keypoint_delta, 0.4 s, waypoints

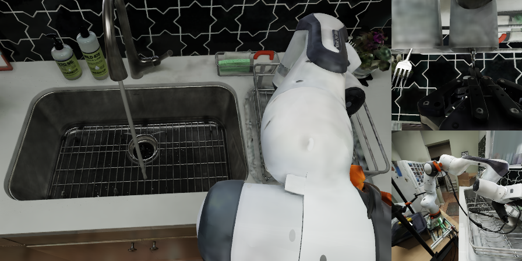R 327 589 632, 7 47 88, -100 0 8, 5. Camera 1009, 0 85 53, 100 0 0

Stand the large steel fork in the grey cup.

R500500500535500497465500503
